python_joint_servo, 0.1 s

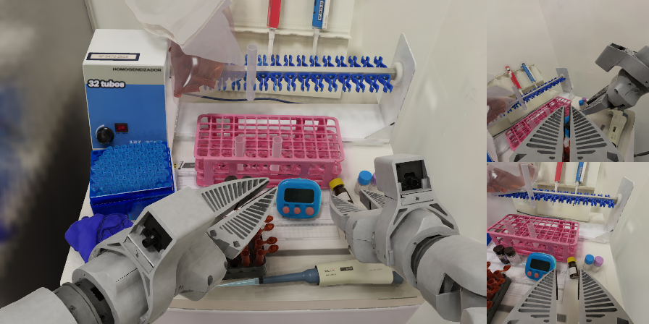R joints -69 14 -8 -117 -32 -66 19, 629 -131 69, 77 8 -63, 14 -99 4, 38. L joints 81 2 2 -122 21 21 -51, 565 8 177, 70 -67 -26, -72 -65 -25, 8. Camera 230 53 612, 66 -4 -75, -4 -100 2
right.servo_j([-1.209, 0.243, -0.140, -2.041, -0.555, -1.159, 0.337])
right.gripper.move(0.038)
left.servo_j([1.415, 0.032, 0.026, -2.125, 0.368, 0.359, -0.886])
left.gripper.move(0.008)

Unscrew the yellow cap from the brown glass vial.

right.servo_j([-1.147, 0.231, -0.130, -2.029, -0.524, -1.263, 0.338])
right.gripper.move(0.040)
left.servo_j([1.436, -0.004, 0.002, -2.120, 0.329, 0.369, -0.884])
left.gripper.move(0.000)
